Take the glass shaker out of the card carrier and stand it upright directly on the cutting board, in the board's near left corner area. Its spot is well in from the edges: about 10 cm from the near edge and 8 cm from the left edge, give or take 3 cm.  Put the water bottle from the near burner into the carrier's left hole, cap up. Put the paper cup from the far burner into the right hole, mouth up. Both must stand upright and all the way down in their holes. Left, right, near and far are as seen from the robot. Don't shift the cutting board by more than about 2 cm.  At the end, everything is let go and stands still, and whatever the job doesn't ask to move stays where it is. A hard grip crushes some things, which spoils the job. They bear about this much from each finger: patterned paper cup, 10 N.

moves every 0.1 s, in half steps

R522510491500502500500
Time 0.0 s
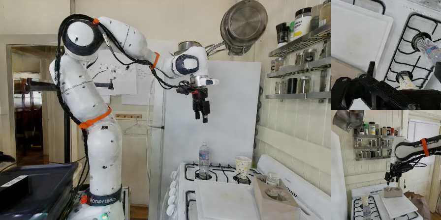C504 R545530448513599507482496598086e426459395

R544520480500506500500
R570530470500508500500
R588536461497510499500
R597538458497510499500
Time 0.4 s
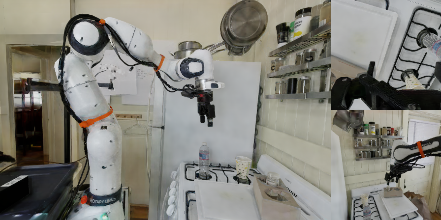C504 R552534444513599506486495599086e431458397

R577524470497506499500
R578522472497506499500
R581522470497506499500
R592526465496508497500
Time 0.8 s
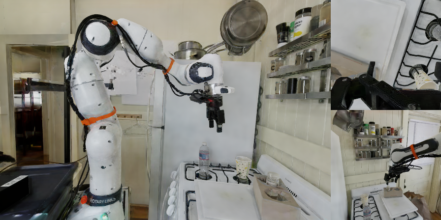C504 R562539440513599505490496599086e440456399

R577520470497506499500
R580524469497506499500
R584526467497508499500
R593528462496508497500
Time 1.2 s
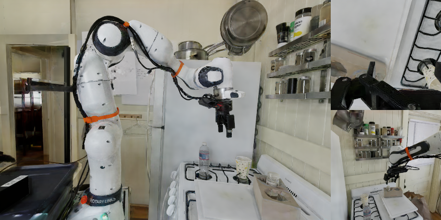C504 R572543436513599504494496600086e449456400

R576522469496506497500
R580524469497508499500
R585526469497508499500
R594528464496510497500
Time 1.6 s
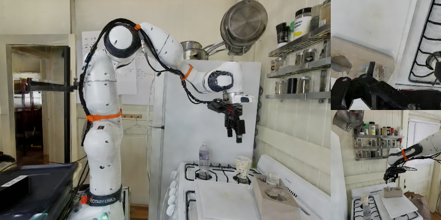C504 R582548431513599503498497600086e459457401

R579524470496508497500
R580526469496510500500
R584528467496510500500
R596530463496512497500
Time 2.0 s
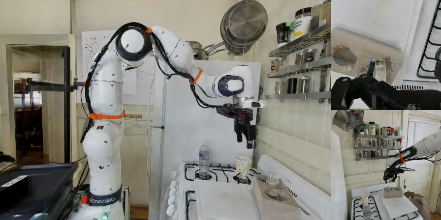C504 R591552427513599502501498600086e468459402

R580524469496510497500
R580526469496510497500
R579524470496512497500
R577522470496512497500
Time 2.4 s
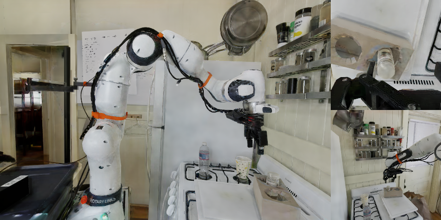C504 R601556423513599501505498600086e477462403

R572520470496510497500
R560516477497508499500
R553514480497508499500
R545510482497506499500
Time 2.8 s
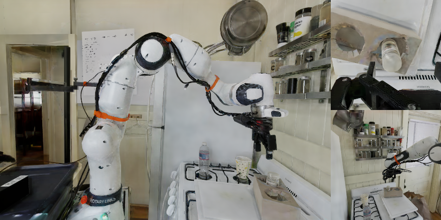C504 R608560420513599500508499600086e484465403

R538508483497506499500
R534506483497506499500
R530504485497506499500
R528504484497506499500
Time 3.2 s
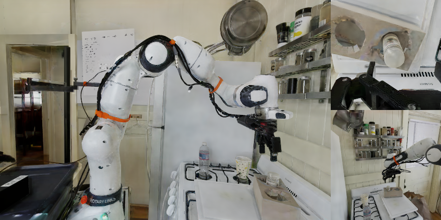C504 R612561419513599500509498600086e487467403

R528504484497506499500
R524504486496506500500
R521502487496504500500
R515500490
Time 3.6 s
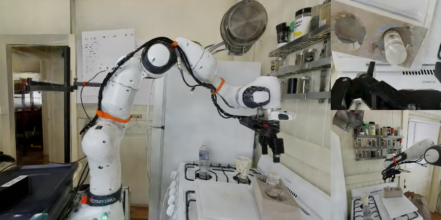C504 R614562418514599500510499599086e489468403

R511498490
R506498490
R506498490
R504498491
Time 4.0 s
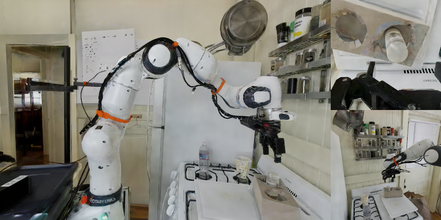C504 R615562418514599499511500599086e490468403

R502500495
hold
hold
hold
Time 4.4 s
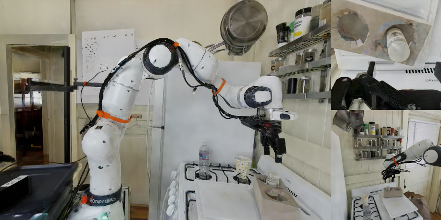C504 R615562417514599498512500599086e490468403

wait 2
R503520501
R506540499
R511560499
R515570499
R517568498
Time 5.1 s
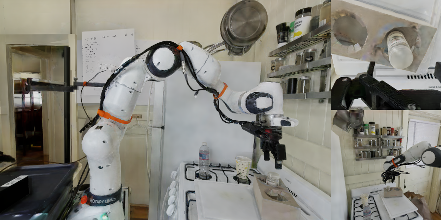C504 R616569417511599498512501599086e494471403

R513548498
R510536497
R506528499
R504524500502500495500
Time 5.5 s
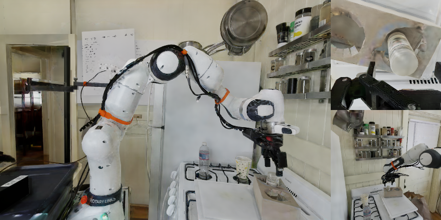C504 R617575417511599498512501599086e497473404

R504524500
R502524499
R500524500
R500524500
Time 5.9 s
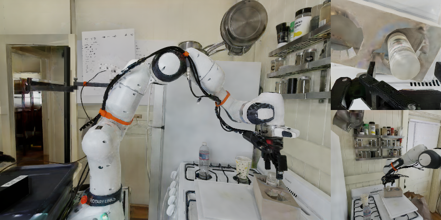C504 R617579417511599498512501599086e498474404

R500522500
R500516500502500495460
R500510500502500495460
R499506498502500495460
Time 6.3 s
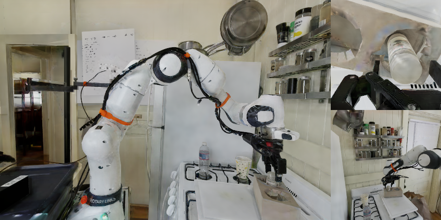C504 R618581417511599498512501599069e499474404

R497504499502500495460
R497504499502500495460
R496502500501500497460
R495498498501500497460
